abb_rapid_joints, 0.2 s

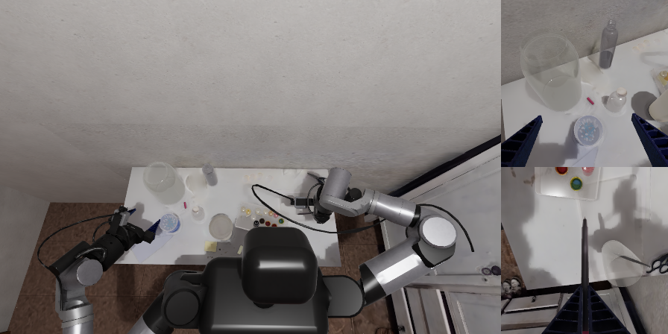R joints -98 -85 80 -128 79 -80 72, 287 -236 203, 0 2 -100, 99 -11 -1, 8. L joints 65 51 70 -129 125 53 136, 245 418 291, 75 -31 -58, -38 -93 0, 103. Camera 47 31 1208, 40 1 -92, 1 -100 0
T_ROB_R: MoveAbsJ [-97.6,-85.4,80.4,-128.4,79.1,-80.4,72.3], vmax, fine, tool0;
T_ROB_R: g_MoveTo 7.8;
T_ROB_L: MoveAbsJ [64.9,50.6,69.7,-129.5,125.1,52.9,135.6], vmax, fine, tool0;
T_ROB_L: g_MoveTo 103.3;

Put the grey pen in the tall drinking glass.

T_ROB_R: MoveAbsJ [-106.0,-79.6,85.3,-118.7,77.7,-89.4,70.2], vmax, fine, tool0;
T_ROB_R: g_MoveTo 0.0;
T_ROB_L: g_MoveTo 103.4;
